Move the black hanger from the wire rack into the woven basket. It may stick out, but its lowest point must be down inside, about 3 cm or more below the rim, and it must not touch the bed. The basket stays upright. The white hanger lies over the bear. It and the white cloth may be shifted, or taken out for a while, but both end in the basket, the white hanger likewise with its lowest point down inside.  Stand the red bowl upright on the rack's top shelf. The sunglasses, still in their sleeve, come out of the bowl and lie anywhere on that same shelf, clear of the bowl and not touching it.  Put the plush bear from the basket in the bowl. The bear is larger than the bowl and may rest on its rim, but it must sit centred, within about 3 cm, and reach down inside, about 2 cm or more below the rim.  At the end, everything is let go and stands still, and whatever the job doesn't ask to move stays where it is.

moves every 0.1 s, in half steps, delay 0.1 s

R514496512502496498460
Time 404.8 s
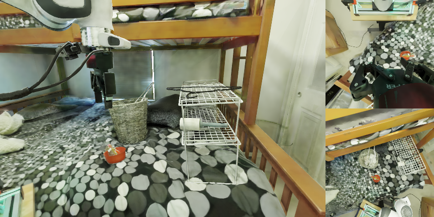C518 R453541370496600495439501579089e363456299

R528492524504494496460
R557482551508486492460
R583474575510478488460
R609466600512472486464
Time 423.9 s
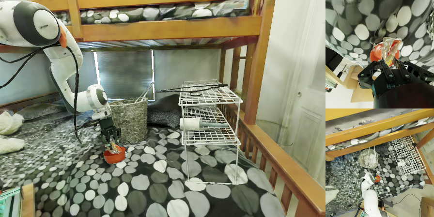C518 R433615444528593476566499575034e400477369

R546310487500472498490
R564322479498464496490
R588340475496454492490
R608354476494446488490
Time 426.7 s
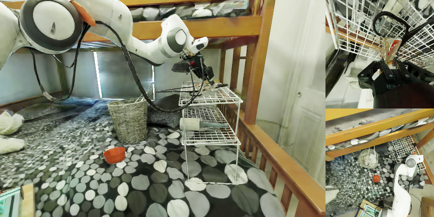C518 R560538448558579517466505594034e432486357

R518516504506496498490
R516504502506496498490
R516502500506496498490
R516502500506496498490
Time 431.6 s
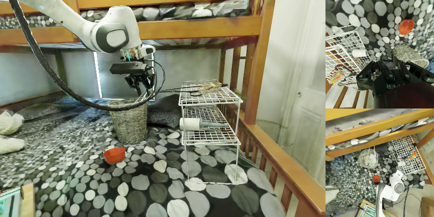C518 R474549432515594531406504533045e390454327

R392620470504496492500
R398620473504498492500
R400620477504500492500
R400618481504502494500
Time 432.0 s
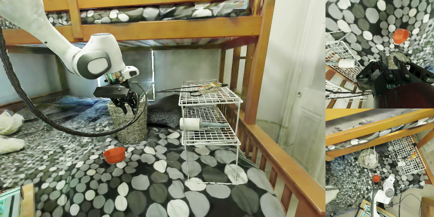C518 R458571427515594531405505530045e388454327

R406624491506502496500
R414630501506502496500
R442630517504500496500
R466616531
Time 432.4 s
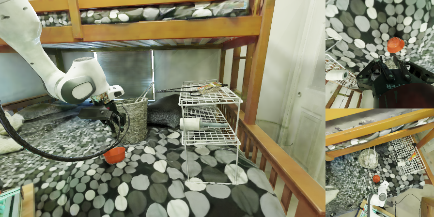C518 R444590423517594530405507531045e391455332

R485592536506500500500e571538589
R501586542506502500500e555546601
R511582552
R517564554
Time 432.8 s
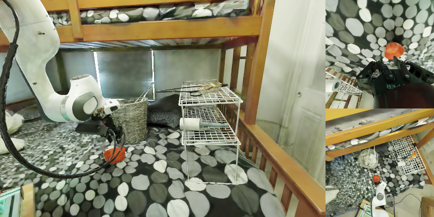C518 R441604424516594530405506532045e399460342

R521548552
R519528544506498498500
R515510536506498498500
R512498528506498498500
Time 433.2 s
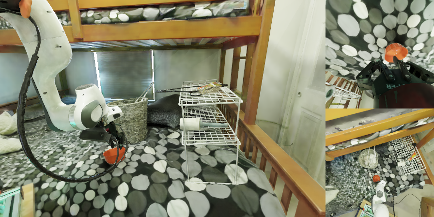C518 R442611428516594530405506532045e402464350

R512492524506498498500
R510490522506500498500
R510490522
R510494518
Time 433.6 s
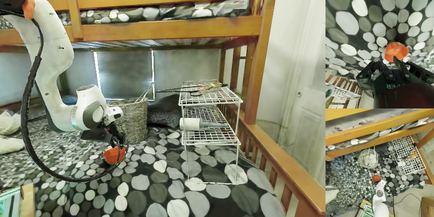C518 R443610429517593532405506532045e403465351

R506498512
R502500506
hold
hold
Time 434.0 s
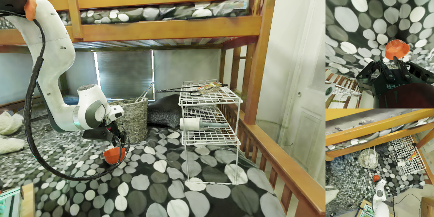C518 R443610431517593533405506532045e403465352

hold
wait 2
R502524506
R506548512500500502500
R508572520
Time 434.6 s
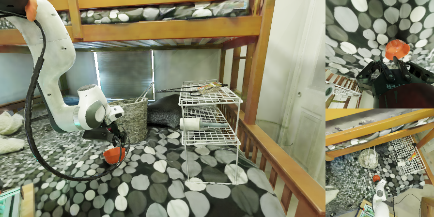C518 R444612431517593533405506532045e404467354

R510586526
R514584528
R514576530
R512558526
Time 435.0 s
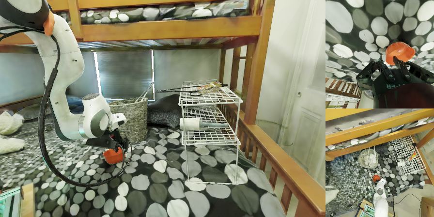C518 R445623433516593533405505531045e407473362

R510542522
R508524516
R506510512
R504502508
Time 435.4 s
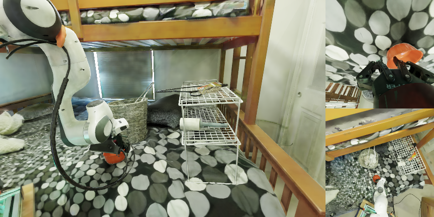C518 R446628436516593533405505530045e409478367

R502500504
hold
hold
R500500500500502500460
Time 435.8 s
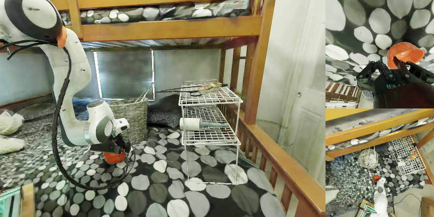C518 R446628436516593533405505531045e409479367

R500500500500500500460
R500500498498500500460
R500500498498498500470
R500502498498498500480
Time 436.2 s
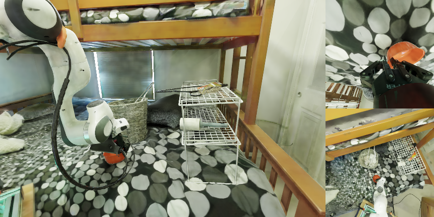C518 R446628436516593533406505532010e409479368

R500502498498498500490
R498502498498498500494
R498502498498498500494
R498502498498498500494
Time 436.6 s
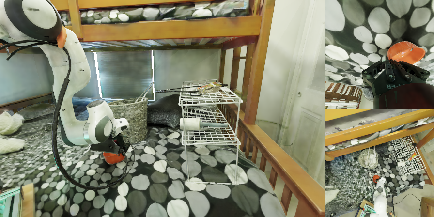C518 R446628436516593533405505532007e409479368

hold
hold
hold
hold
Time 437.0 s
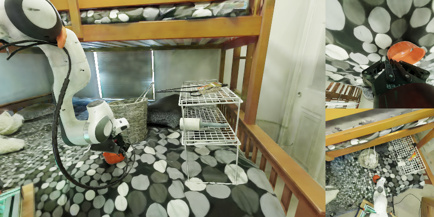C518 R446628437516593533405506531007e409478367

R498502496
R498476496
R498452496
R498404496
R500358496
R512316490504504500494
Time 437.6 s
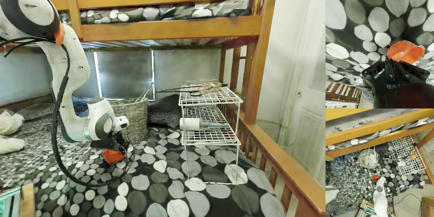C518 R445622438515594531405505532007e408473361

R524292480506506498494
R548288467508514496494
R565298455508520494494
R575314449508526494494
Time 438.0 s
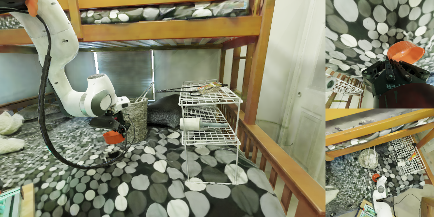C518 R451594438515593534407502537007e404461342

R581326449508528494494
R587330453510532494494
R595330457510534494495
R601326465512536494495
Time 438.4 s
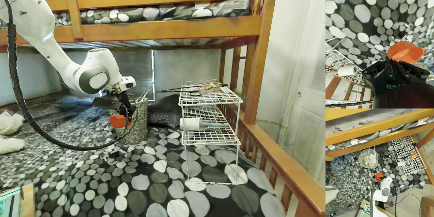C518 R462571432520592534413501550006e391455330

R604324468514536494495
R608326470514540496495
R608328470514542498495
R616336470514540498495
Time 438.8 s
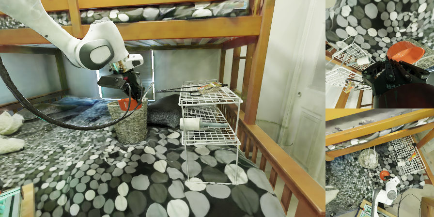C518 R476548428527590534422499563006e383453324

R626342470514540498495
R643358466512536498495
R659374464510534496495
R675396465508528496495
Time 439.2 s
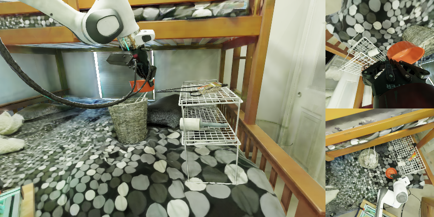C518 R493527422532588535432495573006e384453323

R688418469508524498495
R700444471506520498495
R708462473504516498495
R712476473502510498495
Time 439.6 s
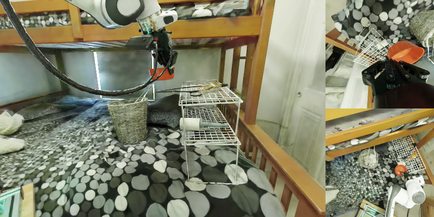C518 R516517417535587535439493579006e396455325

R714482473500506496495
R718484473
R718484471500504496495
R710494473500504496495
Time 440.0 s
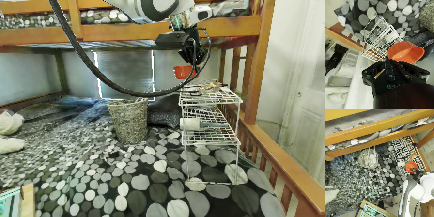C518 R542516412534587535440491579006e415462330

R704502473498504494495
R674526479498504494495
R648546482498504492495
R606562490498504492495
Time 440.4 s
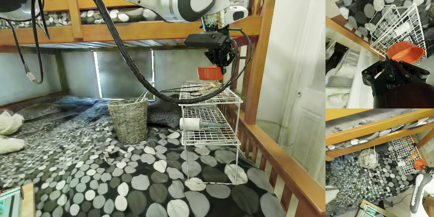C518 R564520409533587536440490579006e433473333

R574566491498506492495
R550564493496506492495
R538558493496506490495
R530546490496506490495
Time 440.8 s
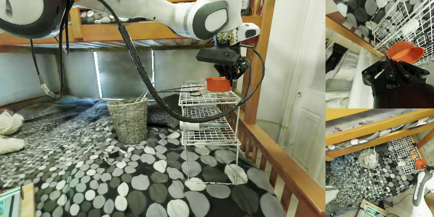C518 R570532409531588536439489579006e440480335

R524538488496506490495
R520522488496506490495
R520508488498506490495
R518500488496506490495
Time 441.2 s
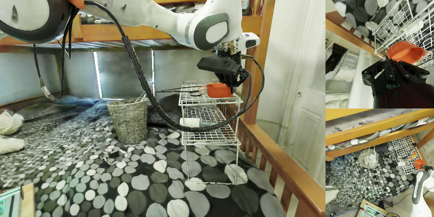C518 R571537409532588536440490579006e441481335

R518500488496506490495
R518500486496506490495
R518500486496506490495
R514502488496506492495
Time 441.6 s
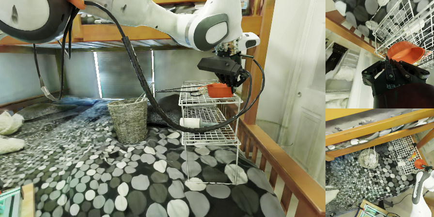C518 R572537409534587536440491579006e441481335

R508502488498504496495
R502502490
R500502490
R500504490
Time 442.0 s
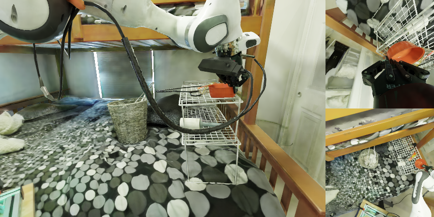C518 R573537408536586535440492580006e441481335

R498504492
R498504494
R498504496
R498504498
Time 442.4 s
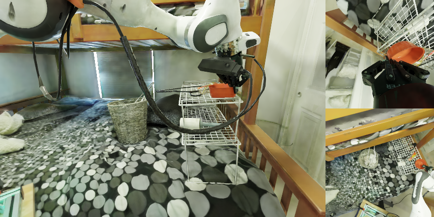C518 R573537408537586535441493581006e440481335

R498502498498500500530
R500502498498500500530
R500502500498500500527
R498492508502500500517
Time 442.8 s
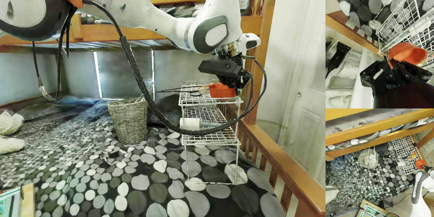C518 R573539406536587532441494581028e440480335

R490462506504500500507
R480440496
R458402479
R437376465
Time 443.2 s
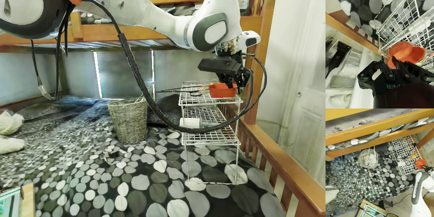C518 R573533406538586533441495581036e437478334

R392386486502496502500
R358408516502490504500
R329452555502486504500
R317488583502484504500
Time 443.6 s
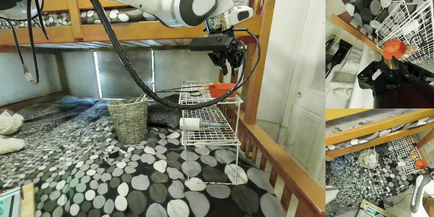C518 R559517406539586533439497579036e426468332

R317508597502484502500
R322514601504484500500
R329512597504484498500
R333506596504486498500
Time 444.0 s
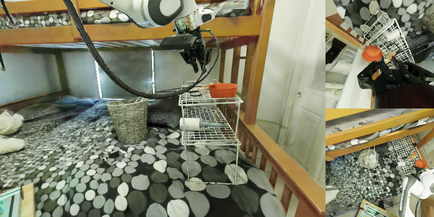C518 R534519422535587536432497573036e412460331

R335502594504486496500
R339500596502486496500
R343502598502488496500
R347504600502490494500
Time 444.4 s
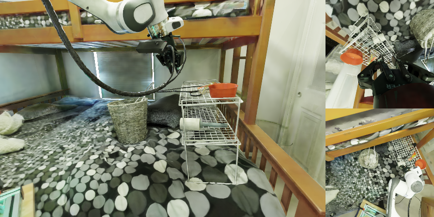C518 R509520437533586539426498568036e401457330

R350506604502492494500
R354510606502494494500
R358512612502496494500
R364514616504498496500
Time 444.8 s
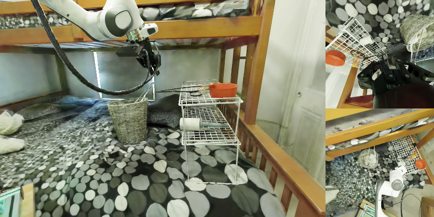C518 R486523452533586539424500565036e395455331

R368518620506502496500
R372520626506504496500
R378528634508508498500
R380532644508510498500
